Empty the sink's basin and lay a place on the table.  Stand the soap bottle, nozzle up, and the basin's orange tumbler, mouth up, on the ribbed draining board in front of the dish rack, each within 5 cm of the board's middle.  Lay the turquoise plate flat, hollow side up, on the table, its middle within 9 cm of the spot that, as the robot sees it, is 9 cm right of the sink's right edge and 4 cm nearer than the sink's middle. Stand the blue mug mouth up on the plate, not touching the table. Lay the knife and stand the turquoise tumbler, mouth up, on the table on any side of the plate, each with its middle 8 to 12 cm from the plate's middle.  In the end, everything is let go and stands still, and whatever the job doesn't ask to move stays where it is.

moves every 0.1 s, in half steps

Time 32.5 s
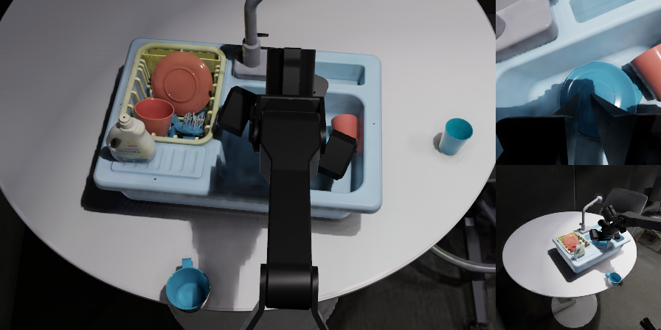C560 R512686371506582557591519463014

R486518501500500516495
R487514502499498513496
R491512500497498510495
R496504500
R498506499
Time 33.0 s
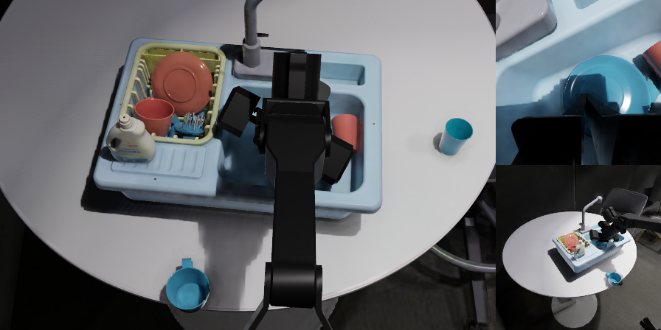C560 R510689371498582557588528463000

R491504500501496503500
R483504498500494504500
R474506497499488506500
R467504498501484507500
R462504498502480508500
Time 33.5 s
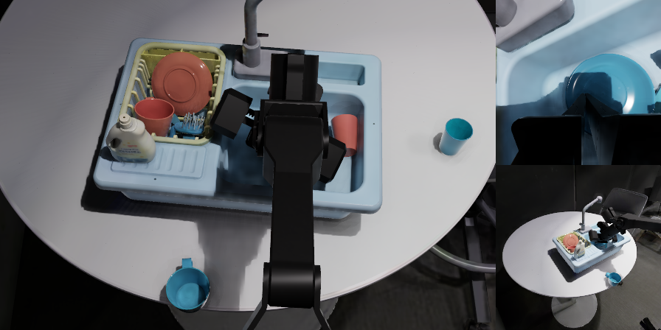C560 R506689371489581558590533470000

R461506497501480510500
R461504497500480509500
R463506496501480507500
R471504498502486505500
R478506499499490506500
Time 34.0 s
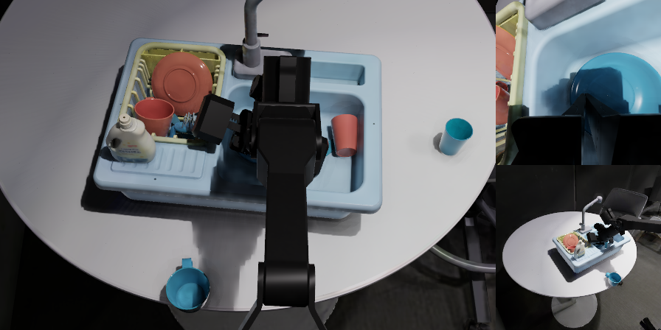C560 R497689371475579556591539484000

R495496497500496500500
R506486497502498496500
R528474490504506484520
R543462487508512473520
R562470479499522468523
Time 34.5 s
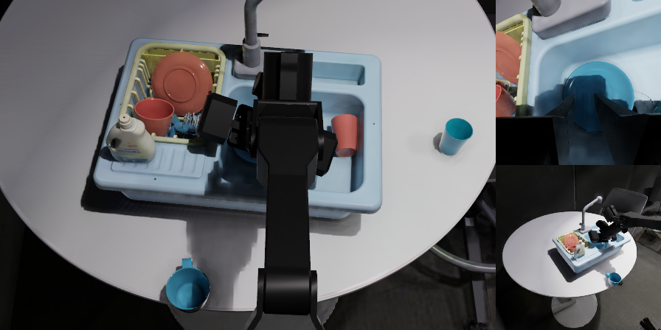C560 R503684369487580559594529481025

R570486472491528467512
R556500476486524481508
R537510482485520494500
R516508491490510501500
R505506496
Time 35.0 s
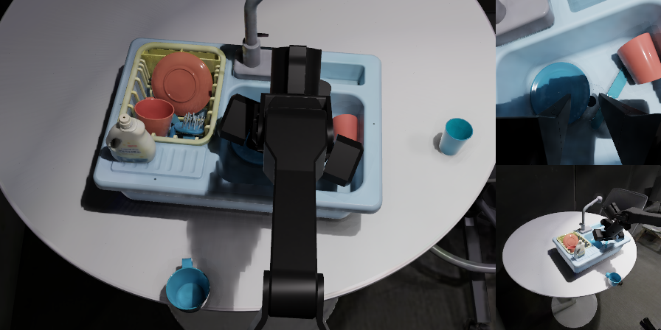C560 R513684365505586551592515465035

hold
hold
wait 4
R505510507501498494500
R507520513498494487500
R503526515499496493500
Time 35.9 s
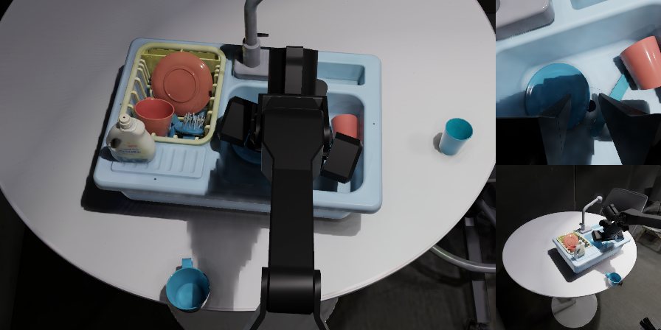C560 R514686366508586551594511467035

R499524515501498503500
R497520510501502507500
R493514508502504508500
R496508503502502505500
R497504501
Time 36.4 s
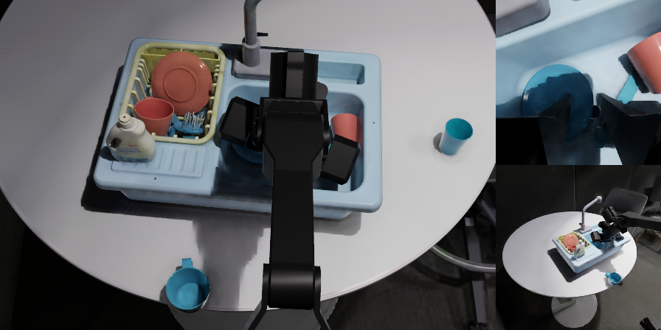C560 R513689368505585552593515466035

R500506500497500501466
R500504500500500500466
R498504499500500500480
R496504498500500500491
R498504499497500501491
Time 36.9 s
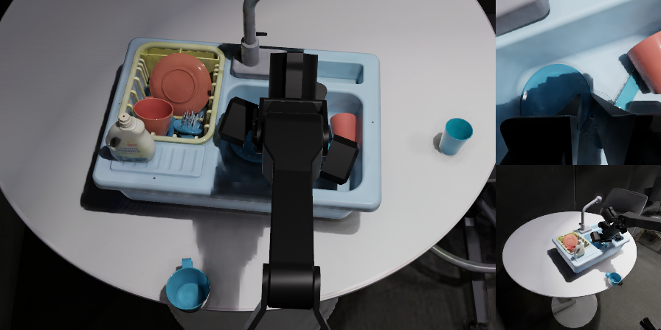C560 R513689368505585553593515466010

R503504499497500501491
hold
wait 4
R500496500
R502496496
R504492497501500498491
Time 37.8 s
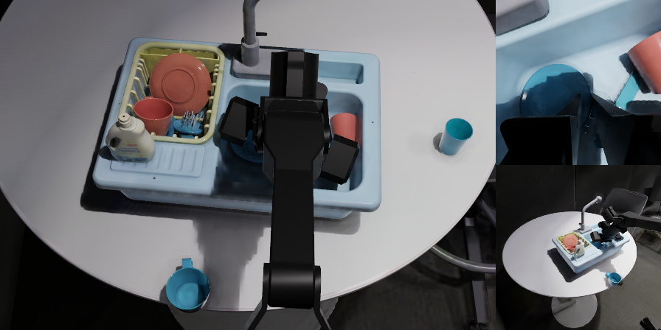C560 R513689368505585552593516466010

R502492496499498497491
R502488496
R506484497500498496492
R508476493500498496492
R512466491501496494492
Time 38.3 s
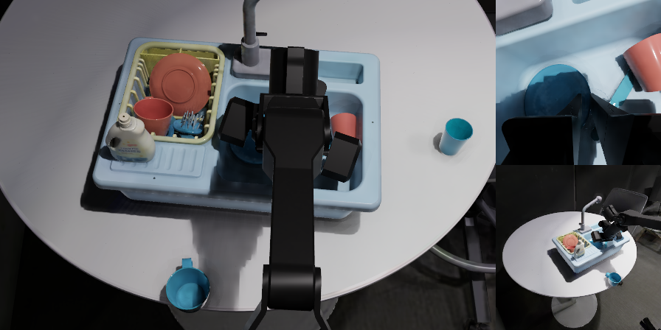C560 R513687367506586551594513468008

R528452483505498498493
R543444476509500505494
R570436468522516526495
R590430465536528543500
R600442468544542554500
